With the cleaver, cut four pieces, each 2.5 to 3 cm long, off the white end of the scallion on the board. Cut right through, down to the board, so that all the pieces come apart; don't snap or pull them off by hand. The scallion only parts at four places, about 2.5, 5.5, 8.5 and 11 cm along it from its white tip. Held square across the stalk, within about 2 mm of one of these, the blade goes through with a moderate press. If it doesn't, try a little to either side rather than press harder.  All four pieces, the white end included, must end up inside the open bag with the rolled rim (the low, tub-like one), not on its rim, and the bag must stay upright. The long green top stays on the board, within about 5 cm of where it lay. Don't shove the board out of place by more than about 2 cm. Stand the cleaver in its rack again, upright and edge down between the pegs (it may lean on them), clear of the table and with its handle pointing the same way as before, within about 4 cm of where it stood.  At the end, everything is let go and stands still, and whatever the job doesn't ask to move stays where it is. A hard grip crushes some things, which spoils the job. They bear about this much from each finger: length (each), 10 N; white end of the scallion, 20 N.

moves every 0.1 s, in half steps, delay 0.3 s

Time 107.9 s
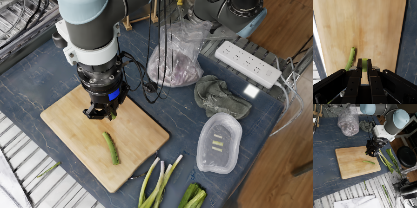C560 R474662333500600500431500428012

R497496497
hold
hold
hold
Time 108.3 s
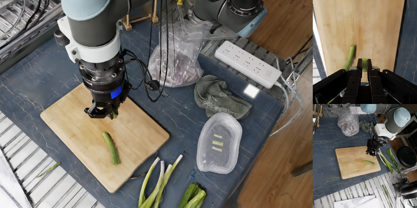C560 R474661333500600500431500427012

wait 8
R520504491500496500500
R573510469500484500500
R653520441501468498500
R740530421501452498500
R712522434500458500500
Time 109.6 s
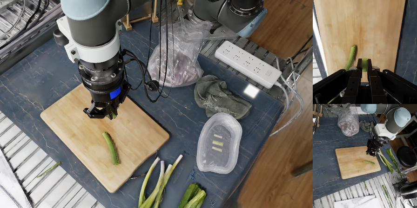C560 R475661332500600500432500427012

R763528437500450500500
R699520460500462500500
R741526468500454500500
R764530481500450500500
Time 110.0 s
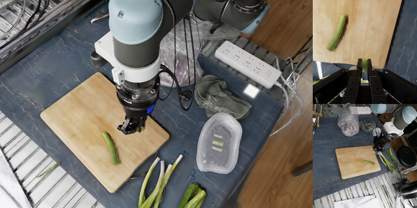C560 R500665323500600500445500416012

R715524491500460500500
R709524501500460500500
R666518508500468500500
R616512509500478500500
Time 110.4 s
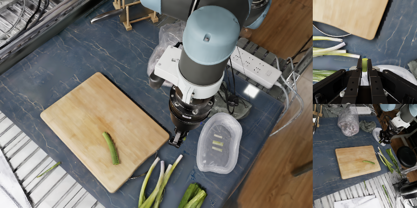C560 R529668319500600500462500407012

R573506508499486502500
R542502505499492502500
R520500503
R510500503
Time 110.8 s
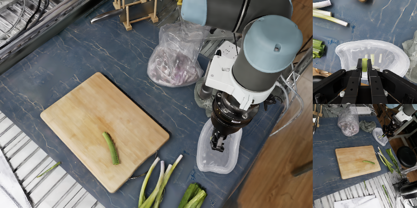C560 R547670320500600501474501404012

R506498502
hold
hold
hold
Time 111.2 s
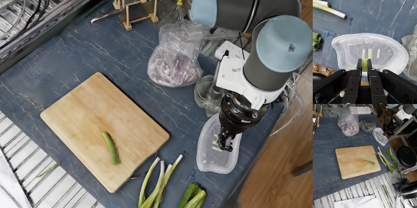C560 R549671320500600500475500403012

hold
R498524499
R498566499
R498588499
R499580502
R499558502
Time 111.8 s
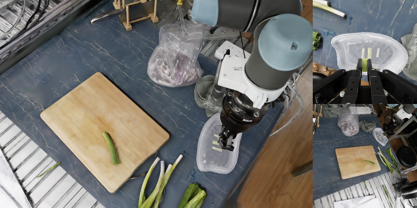C560 R549671320499600500476500403012

R499536502
R497520500
R497512500
R497508500
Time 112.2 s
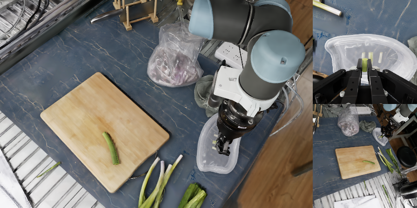C560 R549680320499600500476499403012

R500504500
R500502500
hold
hold
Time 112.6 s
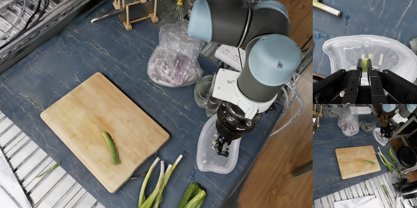C560 R549681320499600500475500403012

R500498500500500500520
R500498500500500500520
R500498500500500500520
R500498500498500499520
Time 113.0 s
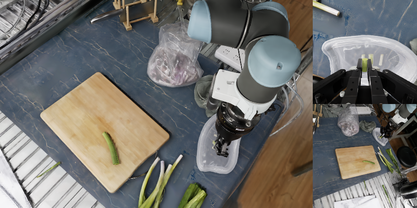C560 R549682320499600500475500403012

R500496497498500499511
R500496497
R501474498
R501454498
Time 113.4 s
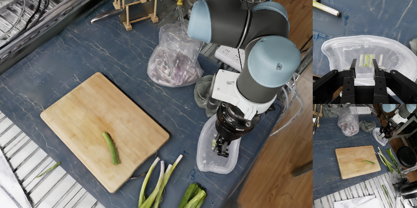C560 R549682321500600500475500403032

R500418500
R500390500
R500366500500500500540
R500350500500500500540
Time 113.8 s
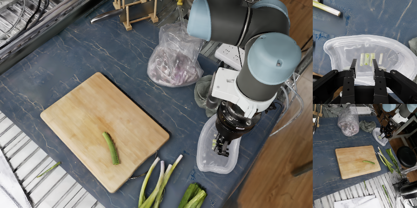C560 R549678320500600500475500403032

R502348501500500500540
R500348503500500500540
R500386503500500500540
R500422503500500500531
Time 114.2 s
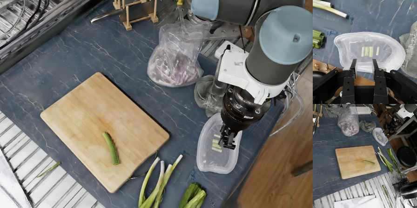C560 R549662320500600500475500403041

R502456501502500501516
R502478501502500501515
R502492501502500501509
hold
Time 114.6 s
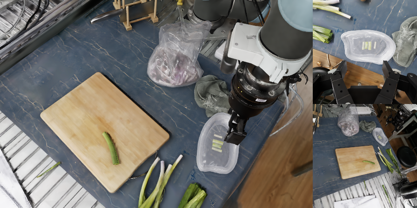C560 R549649320500600500475500403077

R500508500
R500510500
R498510499
R498510499
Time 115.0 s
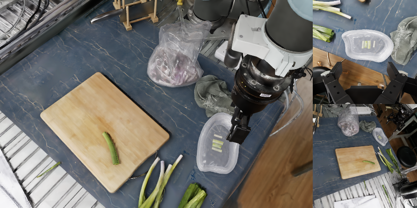C560 R549646320500600500475500403087

R500508500
R500504500
hold
hold
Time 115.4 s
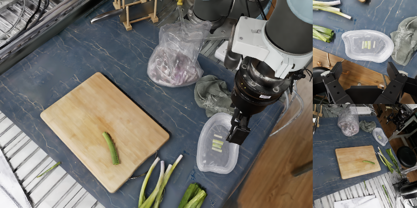C560 R549647320499600500475500403087

hold
hold
hold
hold
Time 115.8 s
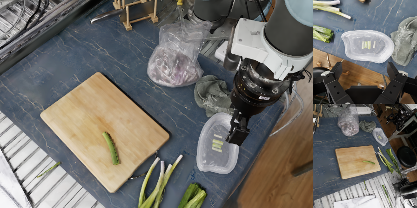C560 R549648320499600500475500403087

hold
hold
hold
hold
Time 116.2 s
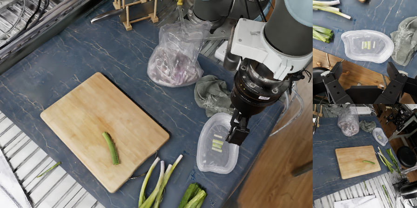C560 R549648320500600500475500403087

hold
hold
hold
hold
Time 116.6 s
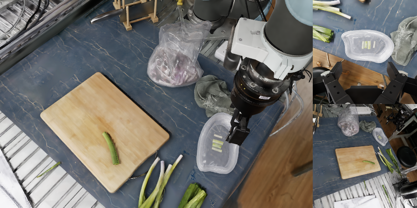C560 R549648320500600500475500403087

done
